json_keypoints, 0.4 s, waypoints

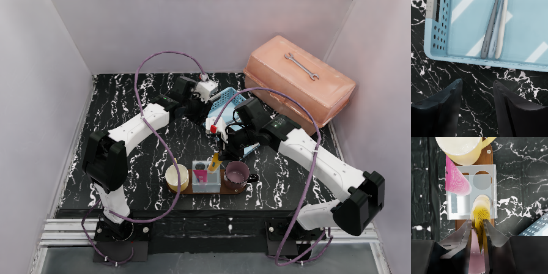R 196 -34 209, -1 75 -66, 100 -3 -5, 14. L 395 26 155, 49 -54 -68, -73 -68 1, 37. Camera -170 15 943, 51 0 -86, 0 -100 0
{"right": {"points": [197.1, -124.0, 288.8, 178.9, -33.6, 210.2, 212.4, -34.4, 208.6]}, "left": {"points": [336.3, 90.7, 236.8, 374.5, 6.7, 155.0, 416.1, 45.6, 154.3]}}

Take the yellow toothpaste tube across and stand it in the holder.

{"right": {"points": [201.6, -105.2, 290.5, 190.1, -21.5, 204.7, 210.5, -22.5, 203.4]}, "left": {"points": [336.3, 90.8, 236.8, 374.8, 6.9, 155.0, 415.9, 45.4, 154.3]}}
